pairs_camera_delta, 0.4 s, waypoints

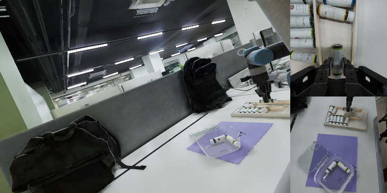R 697 13 818, 37 93 7, 83 -36 42, 22. Camera 384, -37 -93 -7

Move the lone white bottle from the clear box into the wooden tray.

position x=+8 y=+24 z=+0 rotation rx=-0.1 ry=-0.1 rz=+0.0 grip=-22
